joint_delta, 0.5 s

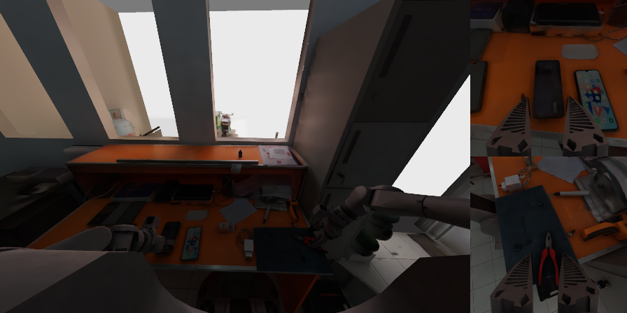R joints -39 -80 -79 -92 27 -15 47, 188 -366 52, 12 33 -94, 94 -34 0, 72. L joints 113 67 3 -116 -88 34 36, 159 381 34, 47 4 -88, 9 -100 0, 95. Base. Camera -232 24 735, 89 1 -46, 1 -100 0

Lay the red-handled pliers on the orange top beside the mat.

R496507500507500491491501 L522515454469459509528505 B500500500
